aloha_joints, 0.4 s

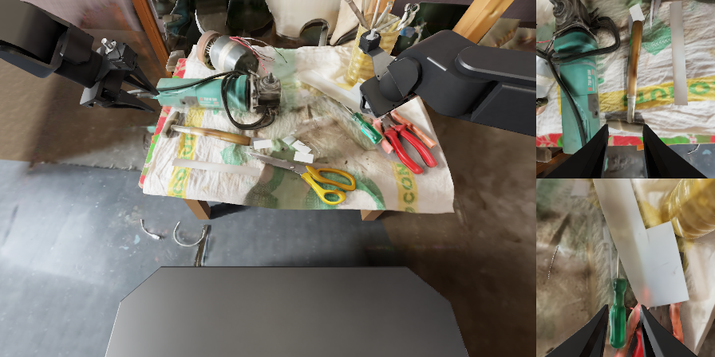R joints -67 43 85 -104 -63 -35 63, 608 -188 71, 46 5 -89, 45 -88 18, 31. L joints 61 -55 -56 84 31 -72 -21, 571 252 118, 20 -55 -81, -93 15 -33, 33. Torso joints 340. Base. Camera 219 26 431, 50 1 -87, 0 -100 -1
[1.062, -0.951, -0.971, 1.467, 0.545, -1.257, -0.369, 0.33, -1.174, 0.758, 1.491, -1.819, -1.107, -0.604, 1.106, 0.31, 0.340, 0.000, 0.000, 0.000]

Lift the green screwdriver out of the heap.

[1.063, -0.948, -0.970, 1.469, 0.545, -1.258, -0.369, 0.34, -1.137, 0.741, 1.502, -1.799, -1.100, -0.633, 1.079, 0.30, 0.340, 0.000, 0.000, -0.001]
